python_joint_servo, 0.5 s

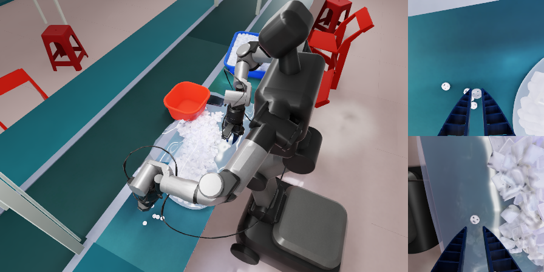R joints -68 -34 88 -120 126 -74 110, 197 -15 36, 0 14 -99, 100 -9 -1, 26. L joints -23 66 -17 -72 -111 -74 -80, 376 489 53, 13 -2 -99, -11 -99 1, 16. Camera -39 816 1097, 28 -58 -77, -90 -43 0
right.servo_j([-1.187, -0.597, 1.533, -2.090, 2.199, -1.296, 1.918])
right.gripper.move(0.026)
left.servo_j([-0.398, 1.159, -0.300, -1.254, -1.937, -1.292, -1.398])
left.gripper.move(0.016)

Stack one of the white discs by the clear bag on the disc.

right.servo_j([-1.266, -1.012, 1.484, -2.307, 2.034, -1.208, 1.819])
left.servo_j([-0.435, 1.420, -0.298, -1.813, -1.741, -1.456, -1.597])
left.gripper.move(0.011)
